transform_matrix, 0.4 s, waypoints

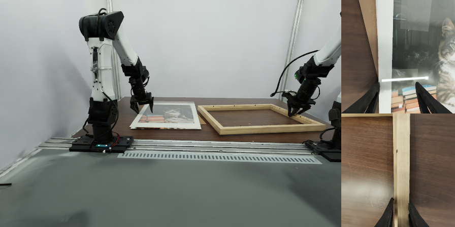R 316 -417 23, 32 7 -95, 17 -99 -1, 26. L 327 317 20, 30 -15 -94, 3 -99 16, 70. Camera -560 130 303, 95 6 -31, 6 -100 0
right matrix: 0.932 0.169 0.319 0.316 0.156 -0.986 0.065 -0.417 0.326 -0.011 -0.945 0.023; gripper: 0.026
left matrix: 0.953 0.034 0.300 0.327 0.082 -0.986 -0.147 0.317 0.290 0.164 -0.943 0.020; gripper: 0.070

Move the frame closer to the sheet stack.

right matrix: 0.932 0.006 0.363 0.336 -0.012 -0.999 0.047 -0.418 0.363 -0.048 -0.931 0.043; gripper: 0.012
left matrix: 0.953 0.041 0.301 0.327 0.086 -0.987 -0.139 0.320 0.291 0.158 -0.944 0.020
